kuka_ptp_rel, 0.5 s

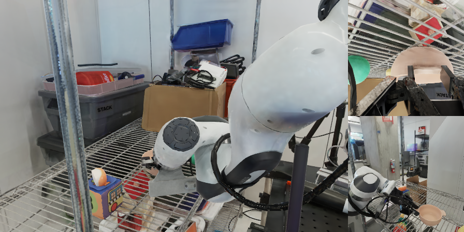R joints 63 76 -54 -116 8 177 87, 662 -39 60, 47 -63 -62, 80 60 -1, 42. Camera 305 617 469, 41 -85 -31, -90 -44 0

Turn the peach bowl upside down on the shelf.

PTP_REL {A1 -6.66, A2 -8.34, A3 -2.26, A4 0.46, A5 -7.73, A6 -0.10, A7 -14.22}
GRIP(2.0)
